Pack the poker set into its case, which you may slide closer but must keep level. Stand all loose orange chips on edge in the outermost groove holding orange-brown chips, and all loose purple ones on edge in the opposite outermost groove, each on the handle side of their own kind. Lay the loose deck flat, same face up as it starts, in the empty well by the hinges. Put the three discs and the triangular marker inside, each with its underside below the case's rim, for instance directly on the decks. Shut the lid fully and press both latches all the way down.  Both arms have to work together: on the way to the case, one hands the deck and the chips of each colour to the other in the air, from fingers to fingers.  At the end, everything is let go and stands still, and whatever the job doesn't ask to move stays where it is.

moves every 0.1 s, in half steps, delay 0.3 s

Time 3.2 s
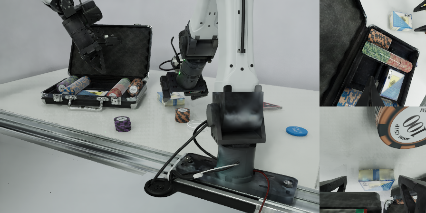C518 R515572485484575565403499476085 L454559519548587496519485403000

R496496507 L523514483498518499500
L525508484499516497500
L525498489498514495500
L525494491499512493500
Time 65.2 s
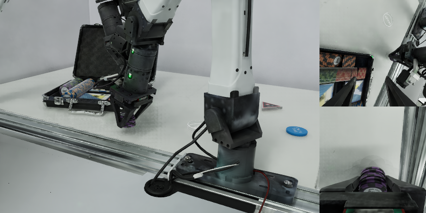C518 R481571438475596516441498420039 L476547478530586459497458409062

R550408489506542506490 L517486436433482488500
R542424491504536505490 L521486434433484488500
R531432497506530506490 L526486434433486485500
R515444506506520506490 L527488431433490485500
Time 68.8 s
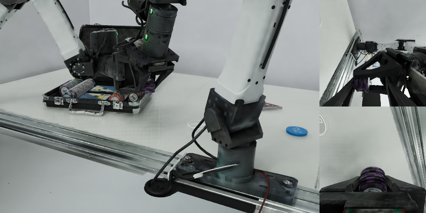C518 R492550436479593529418500442039 L491542436559499419496400498062

R500502496 L499520490
R500502496 L498504495
L498494499
L499494502
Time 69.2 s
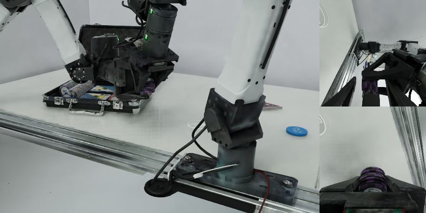C518 R492550436479593529419500442039 L491547435559501419499400499062

hold
hold
hold
hold
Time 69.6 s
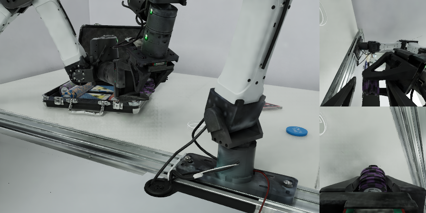C518 R492550436479593529419500442039 L491546434559500419498400499062

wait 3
L503502499
L505502496
L505502496
L505502496
L505502496
L505502496
L505502496501500503460
L502504497501502503460
L501506498501500503473
hold
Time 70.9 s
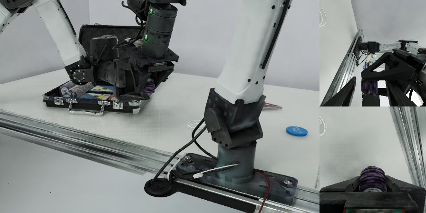C518 R492550435479594528419500442039 L492546434559499419498400499055

hold
hold
R502500501500502500517 L501500498501500498506
R502500501500502500517
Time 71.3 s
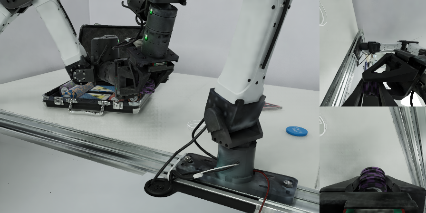C518 R492550435479594528419500442039 L492547434559500419499400499025

R502500501500502500516
hold
L501490503
L501490503
R505500496 L495490509
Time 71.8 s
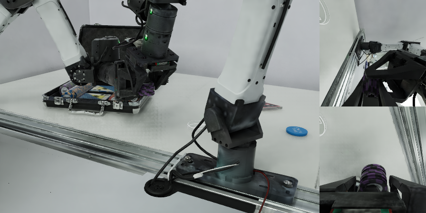C518 R492550435479594528419500442055 L492548434559501419501400499025

R508500491 L490490517
R519502479 L473492535505502496500
R528502467 L458494550508504498500
R553510463501510498516 L437498563524510502500
R574516466501516498516 L427488569536516502500
R593524474500526496510 L421474563546522500500
R602528482502530497500 L414478555547526501500
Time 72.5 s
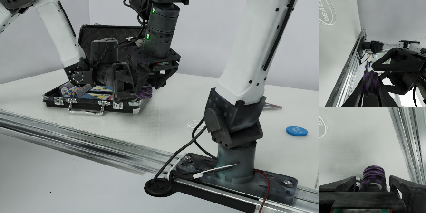C518 R493549434478593530419500442058 L489551436559504419503400497025

R577524486500522496500 L421500534537524507500
R577526486500522496500 L415526533535524515500
R579526489502522497500 L413532536536524518500
R570526486499518497500 L427516532529522514500
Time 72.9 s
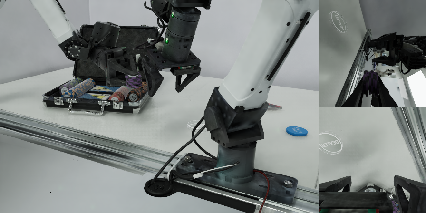C518 R507551430482592535411500455070 L482546448555522420500404473025

R575524489504520497500 L425492540531522510500
R573522488504518497500 L423486544535520508500
R561524489503514499500 L429486536528518507500
R568522490504518500500 L422492541531516510500
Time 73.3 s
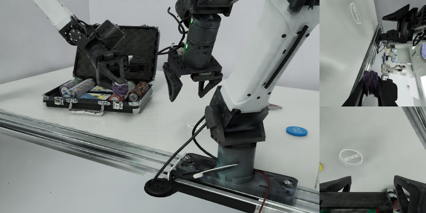C518 R517553429488591538406502465070 L474552452546539420505409458025

R567522492504516500500 L417496545534518512500
R557522493503514502500 L428492538528514511500
R563522494506514501500 L425488543531516510500
R564522497508514502500 L420486545534516510500
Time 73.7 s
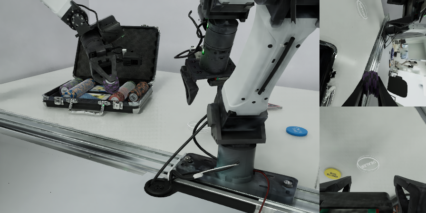C518 R529555428494591542402503479070 L466553459538555426503419441025

R554520498506512501500 L430484539527514508500
R560518499507514499500 L425484543531514510500
R562518500509512500500 L422486546534514510500
R556520499508512502500 L430486539526512510500
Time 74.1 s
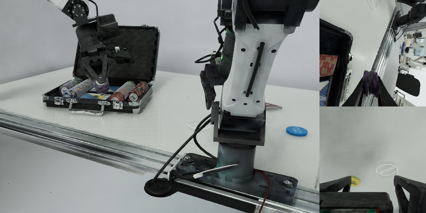C518 R539558426498590543400503491070 L460554465531568433501430429025

R562524496506514501500 L425486543531512510500
R562524500508512502500 L420490545534514512500
R553522500508512502500 L428490538527512513500
R563522499509516500500 L420492540529512514500
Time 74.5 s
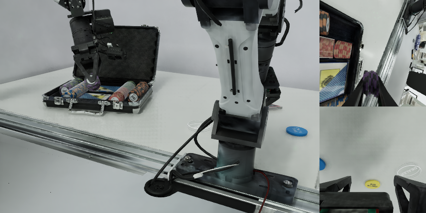C518 R549559425504589545400503503070 L453554471526579444497443418025

R564520501509514500500 L413496545532512516500
R556518502509512500500 L421498538526510515500
R564520501509516500500 L411502540530510517500
R569516504513516498500 L405508543532510520500
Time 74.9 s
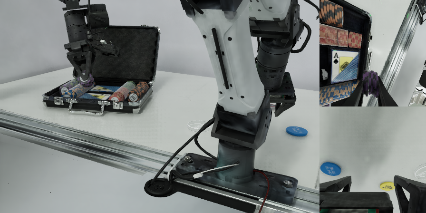C518 R559561424508588547401502514070 L447553478521588457492458410025

R559514505512514500500 L410512534526508519500
R564514504510516499500 L410508539528508520500
R560510508513512498500 L412508538529508518500
R561508509514512496500 L413508536529508518500
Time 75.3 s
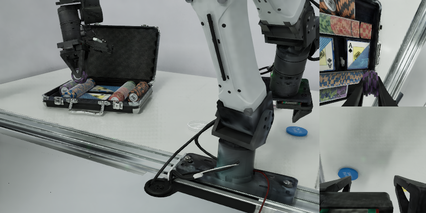C518 R569565423513587547403501525070 L440553484517595473486475404025

R554508514512510495500 L418512532524508518500
R540504523511504492500 L427512528521506516500
R531504527510502494500 L432516524516504516500
R527502522510502494500 L436516519514502517500
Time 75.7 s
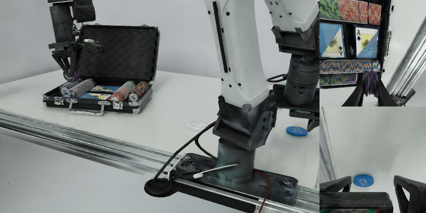C518 R577569421516587546406499535070 L433553490513599489481491402025

R523504520509502496500 L443512516511500513500
R518498517508502498500 L452508512508500511500
R515502515507502499500 L458514506502498508500
R512504516507502499500 L462518502500498509500
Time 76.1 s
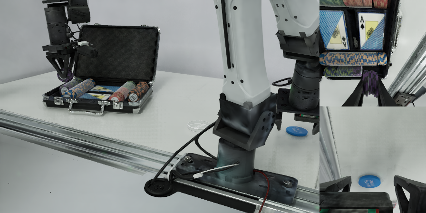C518 R580571423518586548406500535070 L428555494508600498478500403025

R511504518507502499500 L463524500498496508500
R509502517507502499500 L464520498497496510500
R506500515505502498500 L464516498495496509500
R505498512 L465512497495496509500
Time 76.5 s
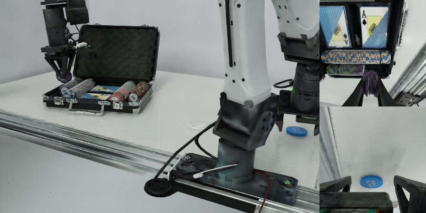C518 R581572424519586548407500536070 L427556495508600500477502403025

R504500509 L463512496495496509500
R503500506 L463512496495496509500
R503500506 L462512495494496510500
R502500505 L468506496495496509500
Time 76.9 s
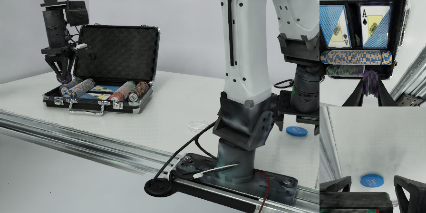C518 R582572425519585549407501536070 L427556495509600501476503403025

L480500495497496505500
L488498493
L490500494
L494502494
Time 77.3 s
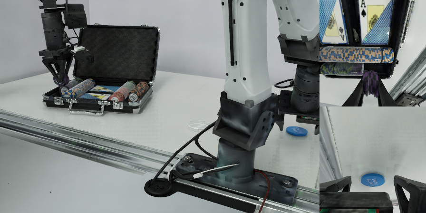C518 R582572426520585549407501537070 L424558495506600500478502402025

L497502496
hold
hold
hold
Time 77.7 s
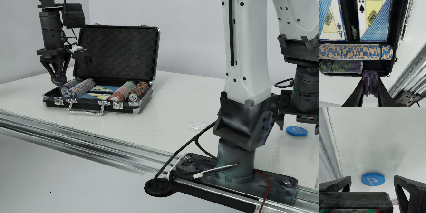C518 R582572426520584550407501537070 L423558495505600500478501402025

hold
hold
hold
hold
R502502505 L503506499
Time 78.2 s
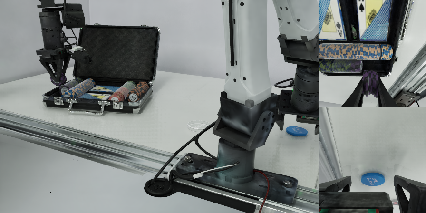C518 R582572426520584550407501537070 L423558495505600500478501402025

R504504514 L503512499
R511506529 L502524501
R521502544 L500538500
R533496551505502496500 L500546500
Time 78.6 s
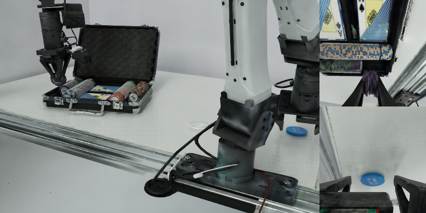C518 R582573426519585549407500536070 L423558495505600499479501402025

R538494551504504493500 L503550502
R538496539504506493500 L507548504
R532500532502506492500 L509546505
R529504521502506492500 L510540503
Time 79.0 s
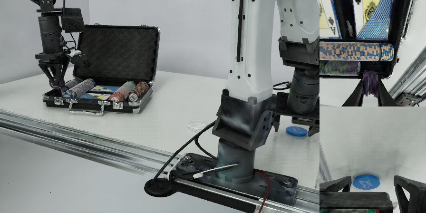C518 R582575432515586549406497534070 L421561494504600499479500402025

R527506513500506491500 L508538502
R522506506499506493500 L505532503
R516508500497506494500 L501530503
R512508495496506495500 L499524502
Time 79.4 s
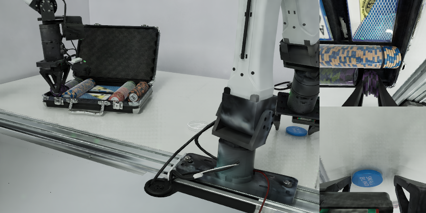C518 R584577437516584552406497534070 L422567495506600499479500402025

R508508493495504497500 L497520501
R504510489493504501500 L495516502
R502512485492504502500 L493516501
R500512484492504502495 L493516501500502504514
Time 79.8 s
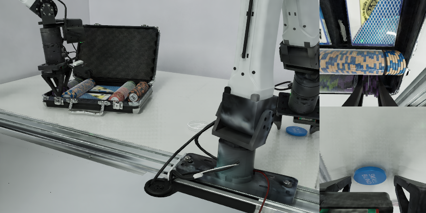C518 R586577438518583553406499535070 L423569495507600499479501402025

R502512485492504502495 L493516501500502504508
R502512485492504502490 L493514501
R500512484492504502490 L497510501
R500512484492504502490
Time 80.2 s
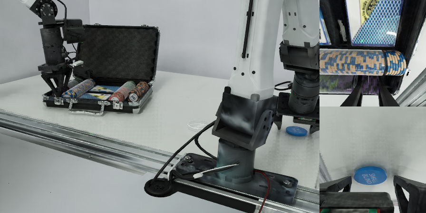C518 R586577438518583553406499535066 L423570494506600499479500402036

R500512484492504502490
R499512486492504502490
R497512485492504502490
R496510486494504503490
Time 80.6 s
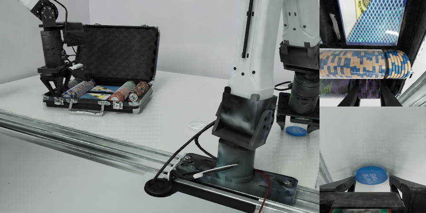C518 R586577438519583552406499535054 L422571494505600499479500402033

R495510488494502503495
R495510488494502503495
R497502489495502502495 L499498502501500503508
R500494491497502501505 L499496502501500503508
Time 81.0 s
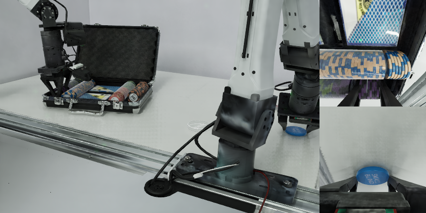C518 R586577438519583552406500535049 L422571494505600499479500402033

R499480493 L498492503502500501506
R499466493 L502486505
R498446495 L503476506
R500434500 L505470507
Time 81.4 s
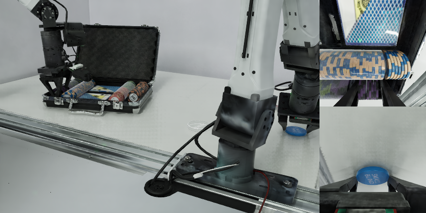C518 R586577438519584551406499535049 L422571494505600498478499402040

R510432510508500493500 L507468508
R518436521513500489500 L511456509
R520448525516498488500 L513448510501498494500
R522454526517498486500 L513448510501498494500
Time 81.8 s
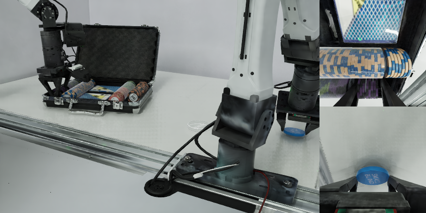C518 R583574433515588544407497537049 L421571494503600498478499402041

R526452528518498485500 L511446509501498494500
R526450531519498483500 L509450508501498494500
R528450532519498483500 L510450506501500494500
R526454531518498485500 L510450506502498492500
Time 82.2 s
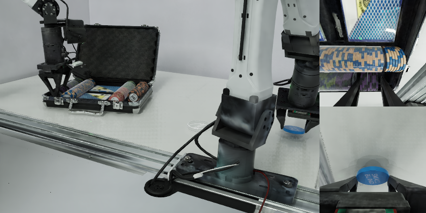C518 R582574432513589543407496537049 L421568495502600498478499402041

R524464527516498488500 L510450506502498492500
R514480519511498492500 L510452506502498492500
R503494511505498498500 L510458506502498492500
R499498506 L510464506502498492500
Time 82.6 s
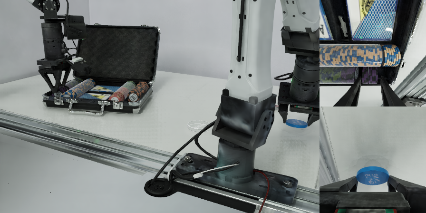C518 R585569435519586548407500537049 L421565495502600498478499402041

L509468505502498492500
L510468506502498492500
L512468507502498492500
L510472506502498492500
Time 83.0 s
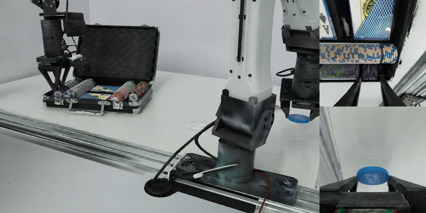C518 R586568437520584550407500536049 L421563495502600498478498402041

L507482504
L500496500
hold
hold
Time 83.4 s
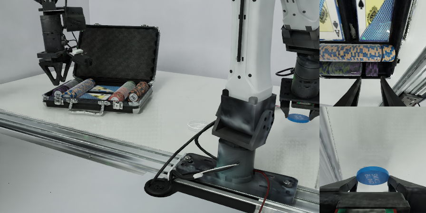C518 R586568437519584550407500536049 L423559495505600499478500402041

R499504497
R499504497
R498504499
hold
hold
R499504497
R499504497
R499504497
hold
R498504499
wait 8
R499490497 L500492500
R498480499 L498484499
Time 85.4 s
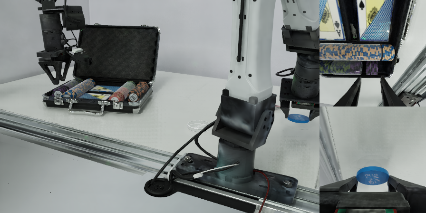C518 R586568437519584550407500536049 L423559495505600499478500402041

R472476509500490500500 L492480502498498487500
R444472522503480499500 L487476507497498477500
R423472528503474499500 L483474506497498469500
R409474531504470500500 L480476503495500463500
R402484528503468502500 L486480501496504461500
R398494523502468505500 L488486500495504460500
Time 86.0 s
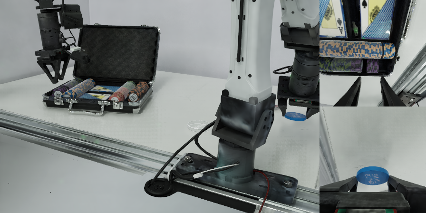C518 R583566438516585550405499532049 L421558496508600498482500402041

R414502511499476506500 L496488500498506467500
R414502511499476506500 L498488499498506467521
R411500512499476506500 L500486500499508465521
R399498517501472507500 L492488502499506461513
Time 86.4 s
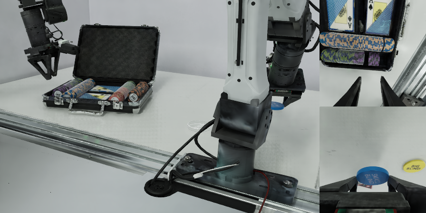C518 R569562446508583555401500514049 L415556498525597497486500401041

R417498509499478506500 L496486500499506465500
R420498508500478504500 L498484499500508463500
R416498510500476504500 L500484500500508463500
R405494518502472505500 L493486501499508461500
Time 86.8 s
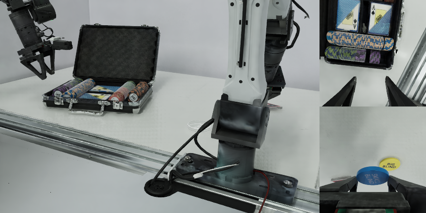C518 R559561450500583555400499502049 L413555498537593496489500401061

R423494514503478504500 L497486498501508466500
R427492516503478504500 L499484497500510463500
R424490521503478504500 L500484496500510463500
R412488531503472502500 L492486498499508461500
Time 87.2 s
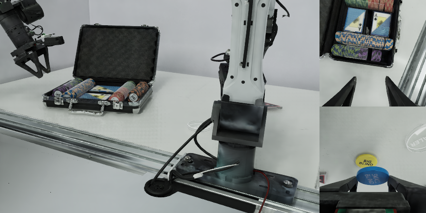C518 R547561453491583554401497488049 L410554500550587496492500400061

R429488529503478502500 L497484494502510464500
R431490530503478502500 L499482493503512463500
R430490532503478502500 L498482492503512463500
R414488539504472500500 L491482495502510460500
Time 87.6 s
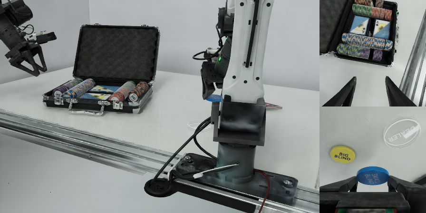C518 R535561456483583553403496475049 L407553501561579496495499400061

R429488533504476500500 L495482493503512465500
R431488533504478500500 L501482489503514470500
R429488533504476500500 L506486485504514472500
R414488539506472501500 L502490488502512476500
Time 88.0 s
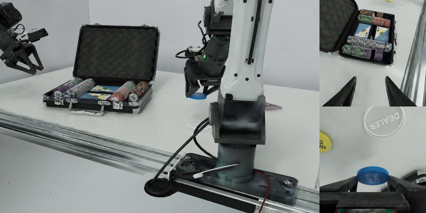C518 R522560461475584549408495461049 L404552503573568497498498400061

R428492531504476500500 L502492488502510480500
R427492528504474500500 L504490489504510484500
R425492531504472500500 L508494486504510489500
R410490537507466499500 L505496487503510490500
